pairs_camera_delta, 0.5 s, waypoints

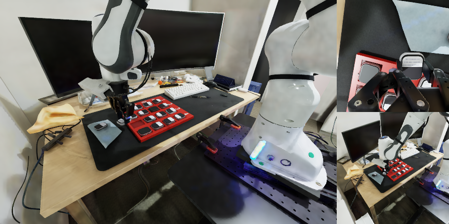R -185 29 541, -3 86 51, -79 -33 51, 41. Camera 368, 1 -86 -52

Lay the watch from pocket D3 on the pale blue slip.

position x=-52 y=+33 z=-20 rotation rx=+1.1 ry=-17.1 rz=-11.9 grip=-13
